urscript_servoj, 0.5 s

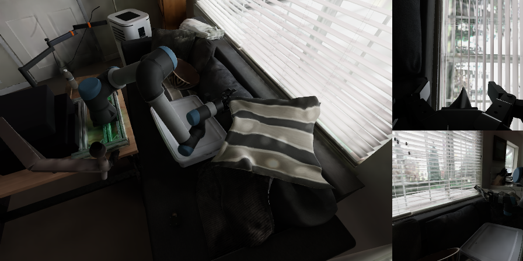R joints -228 -28 89 -242 -30 -91, 719 -275 474, 98 20 1, -1 2 100, 85. Camera 202 -972 1180, 24 60 -76, 92 -38 -1
servoj([-3.9744, -0.4870, 1.5600, -4.2274, -0.5319, -1.5851])
rq_move(0)

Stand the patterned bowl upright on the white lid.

servoj([-3.7367, -0.7706, 1.8209, -3.7191, -0.5292, -1.1294])
